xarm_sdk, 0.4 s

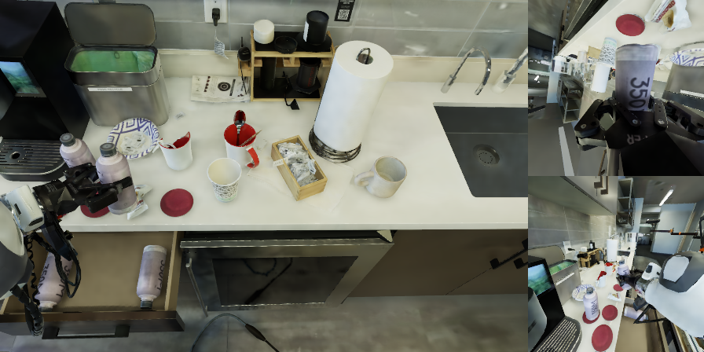R 448 92 393, 65 -72 -22, 69 69 -21, 65. Camera 13 -203 1047, 56 -3 -82, 2 -100 5
arm.set_servo_cartesian([448.0, 91.6, 392.7, -136.3, 72.2, 177.1])
arm.set_gripper_position(624)

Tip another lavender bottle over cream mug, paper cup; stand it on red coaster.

arm.set_servo_cartesian([453.1, 226.0, 368.0, -153.4, 84.2, 180.0])
arm.set_gripper_position(241)
